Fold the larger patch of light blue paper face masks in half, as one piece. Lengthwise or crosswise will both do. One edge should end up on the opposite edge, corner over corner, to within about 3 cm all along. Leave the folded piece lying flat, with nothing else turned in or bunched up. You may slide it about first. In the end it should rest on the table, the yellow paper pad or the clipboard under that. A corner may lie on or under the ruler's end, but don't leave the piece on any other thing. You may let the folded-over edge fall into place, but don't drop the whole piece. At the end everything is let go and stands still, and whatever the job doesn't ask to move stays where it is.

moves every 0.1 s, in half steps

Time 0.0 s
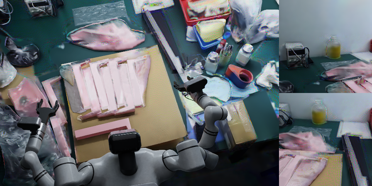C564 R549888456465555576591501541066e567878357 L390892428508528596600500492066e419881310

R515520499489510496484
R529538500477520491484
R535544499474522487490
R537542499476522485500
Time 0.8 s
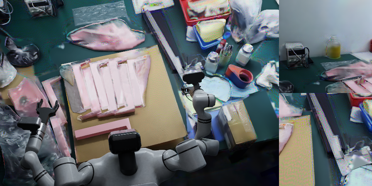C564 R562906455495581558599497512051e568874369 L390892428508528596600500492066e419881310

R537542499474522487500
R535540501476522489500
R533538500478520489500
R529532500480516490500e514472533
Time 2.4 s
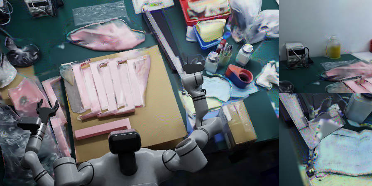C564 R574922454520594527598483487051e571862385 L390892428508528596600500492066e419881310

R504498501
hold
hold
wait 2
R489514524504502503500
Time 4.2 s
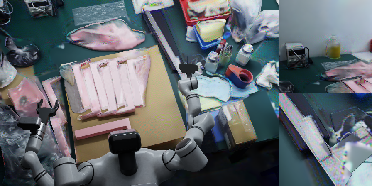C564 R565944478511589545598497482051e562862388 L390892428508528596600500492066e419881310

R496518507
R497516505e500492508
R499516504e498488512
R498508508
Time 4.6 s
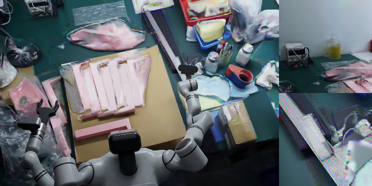C564 R565947479510588546598498482051e562861389 L390892428508528596600500492066e419881310

R499508506
R500510502
R498512502500500502460
R498512502498500502460
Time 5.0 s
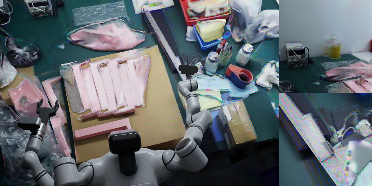C564 R566949480510588546598498482030e561861390 L390892428508528596600500492066e419881310

R496508501500502502461
R496502501500502500480
R500500500500500500494
R500500500500500500493
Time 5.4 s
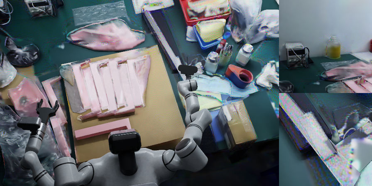C564 R565950480510588546598498482008e560860391 L390892428508528596600500492066e419881310

R500500500500500500493
hold
hold
hold
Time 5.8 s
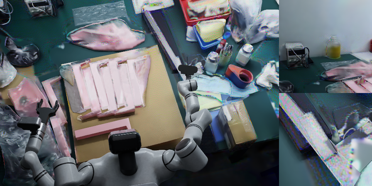C564 R565950480510588546598498482008e560860391 L390892428508528596600500492066e419881310

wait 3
R500500500500500500514
R500500500500500500509
R500500500500500500507
hold
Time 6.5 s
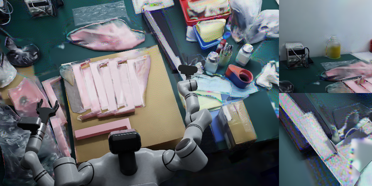C564 R565950480510588546598498482017e560860391 L390892428508528596600500492066e419881310

hold
hold
R500502500500500500484
R500504500500500500484
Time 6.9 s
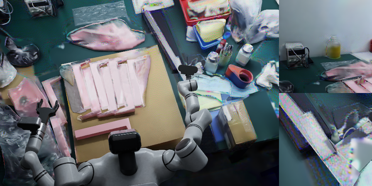C564 R565950480510588546598498482009e560860391 L390892428508528596600500492066e419881310

R498502502500500500492
R498500502500500500493
R498500502500500500493
hold
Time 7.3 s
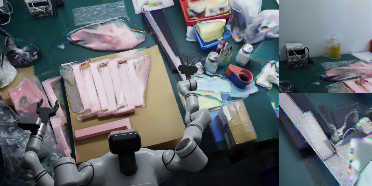C564 R565950480511588546598498482009e560860391 L390892428508528596600500492066e419881310

hold
hold
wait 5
R498490487502498502493
R497480473501498504493
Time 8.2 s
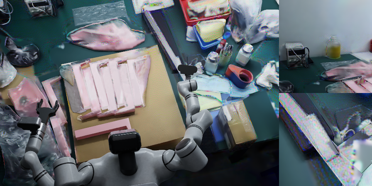C564 R564948480509588547599499483009e562862389 L390892428508528596600500492066e419881310

R505490444499498506493
R506502426498496508493
R507510434498498508493
R505508434498498508493
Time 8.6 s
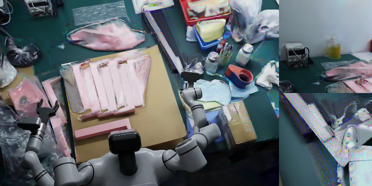C564 R564947468503588548599505486009e570869376 L390892428508528596600500492066e419881310

R497502430500494510493
R502506437498496508493
R503474464498500502493
R496438487499500496493
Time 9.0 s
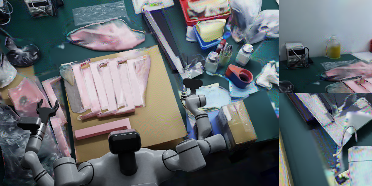C564 R562943459499588547599508488009e574871368 L390892428508528596600500492066e419881310

R484416501500500492493
R471412502498500489493
R460418506500498490493
R462430505500498490493
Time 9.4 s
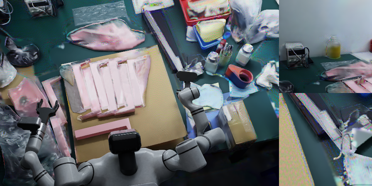C564 R556927459504588546599502487009e574869374 L390892428508528596600500492066e419881310

R481462502500500492493
R495486503
R506500499
hold
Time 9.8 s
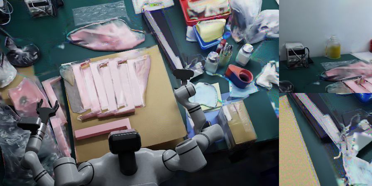C564 R554924460506588547599500488009e572867377 L390892428508528596600500492066e419881310

hold
hold
hold
R529486500
R555472499
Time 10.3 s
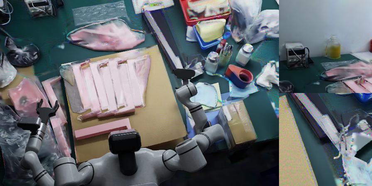C564 R557922459506588546599500488009e574867376 L390892428508528596600500492066e419881310

R555474499
R556490497
R564498498
R580500497
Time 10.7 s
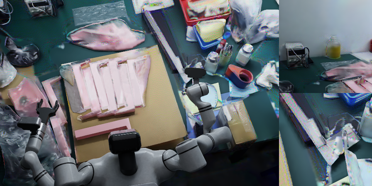C564 R570920459506588546599499488009e580864374 L390892428508528596600500492066e419881310

R555500499
R553506498
R562510498
R578512495
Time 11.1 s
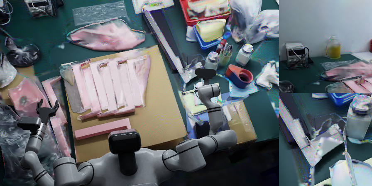C564 R582921459506588546599499488009e585862370 L390892428508528596600500492066e419881310

R549508498
R545516499
R551528498
R569538491498502498493
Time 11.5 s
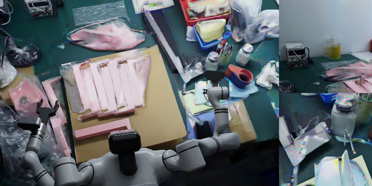C564 R593926458507588546599499488009e588861368 L390892428508528596600500492066e419881310

R542524496
R531524498500502498493
R530530502
R534538494500500498493
